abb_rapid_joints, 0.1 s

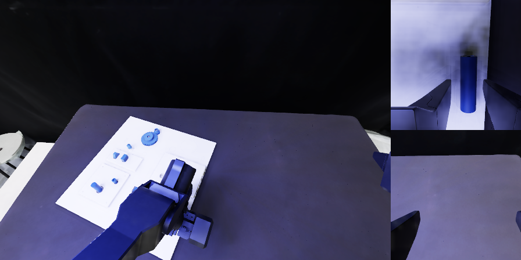R joints 0 70 73 -43 1 1, 354 -253 274, 77 -2 -64, -2 -100 0, 86. L joints -18 91 52 -40 0 -1, 279 160 25, 17 -5 -98, -29 -96 0, 28. Camera 178 94 543, 62 6 -78, 8 -100 -2
T_ROB_R: MoveAbsJ [-0.4,69.7,73.0,-43.2,0.8,0.7], vmax, fine, tool0;
T_ROB_R: g_MoveTo 85.9;
T_ROB_L: MoveAbsJ [-18.2,91.4,51.5,-40.4,-0.2,-1.3], vmax, fine, tool0;
T_ROB_L: g_MoveTo 28.1;

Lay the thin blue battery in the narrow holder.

T_ROB_R: g_MoveTo 86.0;
T_ROB_L: MoveAbsJ [-18.2,91.6,51.2,-39.9,-0.2,-1.3], vmax, fine, tool0;
T_ROB_L: g_MoveTo 0.0;
